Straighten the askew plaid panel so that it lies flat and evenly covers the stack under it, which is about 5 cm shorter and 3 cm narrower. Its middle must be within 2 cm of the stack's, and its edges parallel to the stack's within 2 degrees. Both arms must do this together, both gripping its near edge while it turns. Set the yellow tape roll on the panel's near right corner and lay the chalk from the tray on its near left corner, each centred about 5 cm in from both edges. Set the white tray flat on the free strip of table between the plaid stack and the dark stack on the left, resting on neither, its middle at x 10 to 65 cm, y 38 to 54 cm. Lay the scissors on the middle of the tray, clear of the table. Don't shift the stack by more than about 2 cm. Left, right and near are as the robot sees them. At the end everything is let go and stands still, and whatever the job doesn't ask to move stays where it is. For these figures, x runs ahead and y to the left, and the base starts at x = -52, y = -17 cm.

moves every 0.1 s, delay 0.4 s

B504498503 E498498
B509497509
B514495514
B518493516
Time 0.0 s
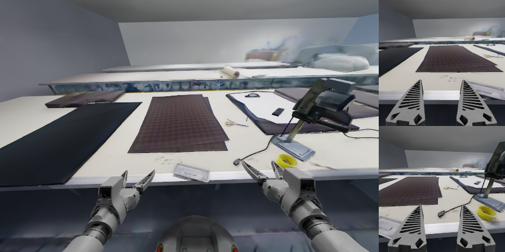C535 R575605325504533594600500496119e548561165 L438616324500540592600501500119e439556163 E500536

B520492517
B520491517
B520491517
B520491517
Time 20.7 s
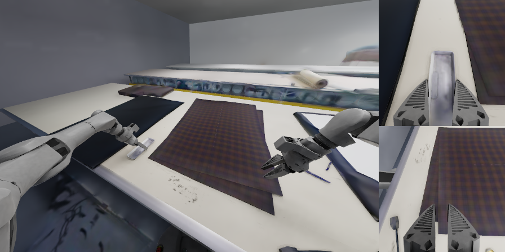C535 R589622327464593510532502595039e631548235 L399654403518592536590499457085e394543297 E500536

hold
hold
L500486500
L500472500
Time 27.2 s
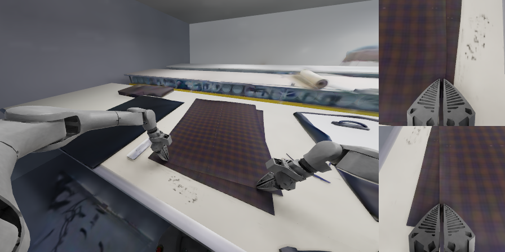C535 R590651324464593511533502594008e629558232 L455653371520598491467498405008e406525310 E500536

hold
R500497500 L500497500
R500493500 L500493500
R489496489499502500492 L492495496500502500493
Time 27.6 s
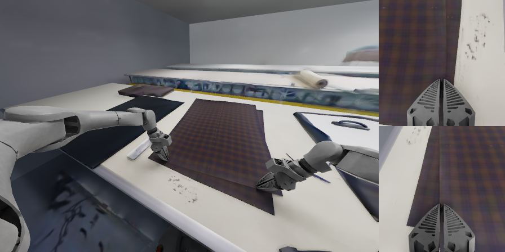C535 R590651324464593511533502594008e629558231 L455653371520598492467499406008e406525310 E500536

R479499478499504500492 L484498493500503500493
R481502479499503500492 L486499494499503500492
R480503478499503501492 L487499495499503500492e497493498
R476501476500504501492 L484499495500504500493e496492496
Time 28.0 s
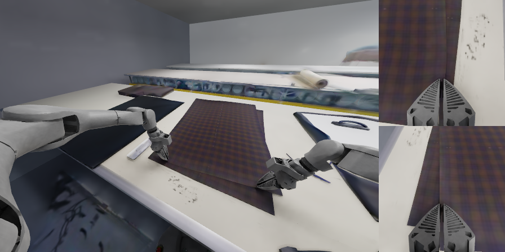C535 R589649324465593511533501594008e629558230 L454652371520598492467499406008e405524310 E500536

R481501480500503500492 L489496497501503499493
R481502479499503500492 L489497497501503499493
R480501479499503500492 L487499496500504499493
R481500480499503500492 L487499495500504499492
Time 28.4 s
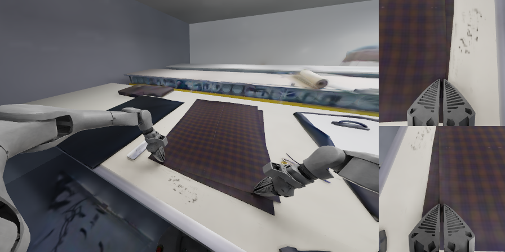C535 R581649316465593513537501593008e627560224 L448652369519598490463497407008e403523308 E500536

R488500488 L492500497
R490501489 L494500497e501493501
R490502488500501501492 L493500497500502500493e502492501
R490502489 L496495501
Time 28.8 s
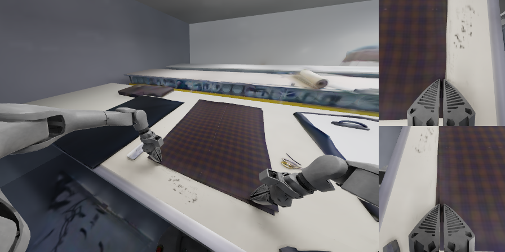C535 R573649309466593514541501591008e625562218 L443651367519598490459499409008e401522306 E500536

R492502490499502500492 L498496501
R493502491 L497499499500501500493
R494501492 L497499499
R494501493 L497499499
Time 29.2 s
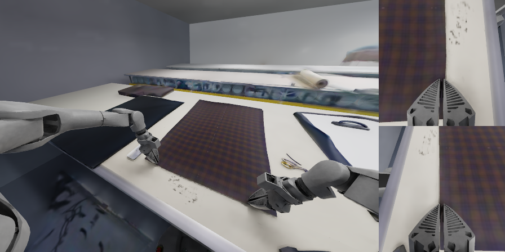C535 R569649305466593515542501591008e624563215 L439652366518598489457498410008e401520306 E500536

R494501493499501501492 L497500499500502500493
R494502492 L497500499e503494502
R494502492 L496500498e504493503
R497502495 L500496502
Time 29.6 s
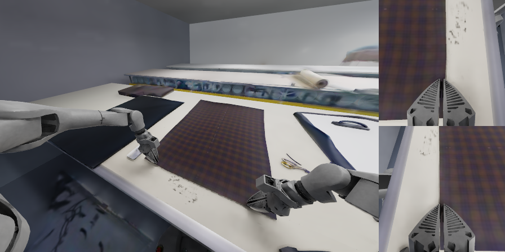C535 R567649303467593515544501590008e623563214 L438651366519598489457498410008e400520305 E500536

R498502496 L502496503
R499502496 L502499501
R499502496
R499502497
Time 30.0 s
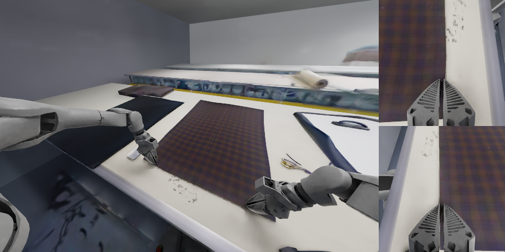C535 R565649301466593515544501590008e623563212 L436652365518598489456498410008e401519306 E500536

R499501497
R499501498
hold
hold
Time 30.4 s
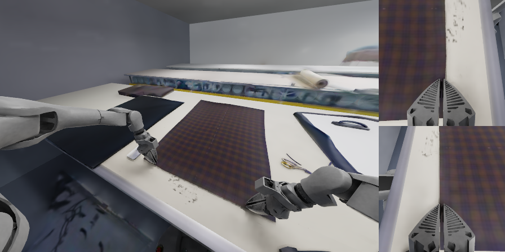C535 R565649301466593515544501590008e623563212 L437651365518598489455498411008e401518306 E500536

hold
hold
hold
hold
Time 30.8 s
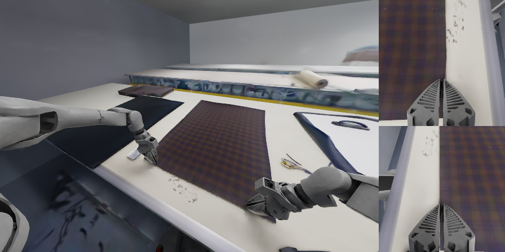C535 R565649301466593515544502590008e623563212 L437651365518598489455498411008e401518306 E500536

hold
hold
R500500500500501500522 L500500500500500500523
R500500500500501500522 L500500500500500500523
R500499501501500500518 L500500500500500500518
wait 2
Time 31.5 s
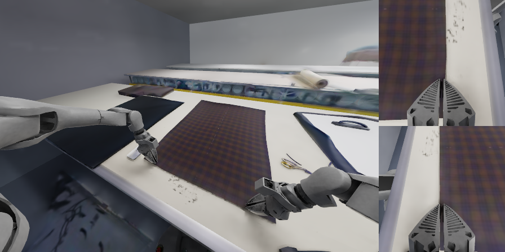C535 R565649300466593515545502589010e623563212 L437651365518598489455498411010e401518306 E500536

R501499503
R501499502
R501488502 L500489500
R501478501 L500478500
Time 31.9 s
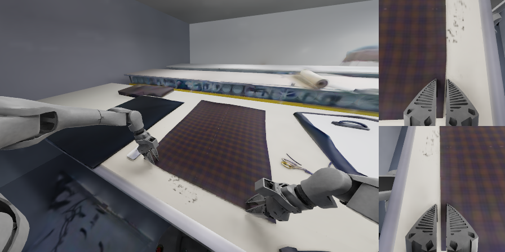C535 R564649300466593515545503589028e623563212 L437651365518598489455498410028e401518306 E500536

R506475492499504500500 L491479504500493499500
R511474485498507500500 L483486508500487499500
R519486478498512501500 L479493513500483500500
R525497474498515501500 L480496517500482499500
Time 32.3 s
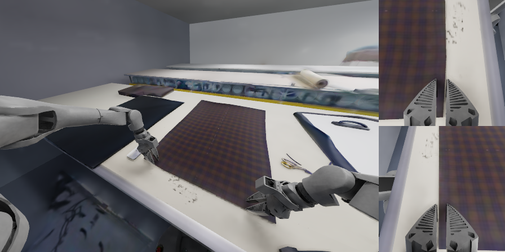C535 R565646301466593516544500590028e622563211 L437649365519598489455498411029e400517305 E500536

R520502480498512501500 L486499513500488499500
R520501481498512501500 L486501511500488500500e503498502
R527499480499515500500 L484501514499484500500e503498503
R520500482499511501500e482490470 L486497514500488500500
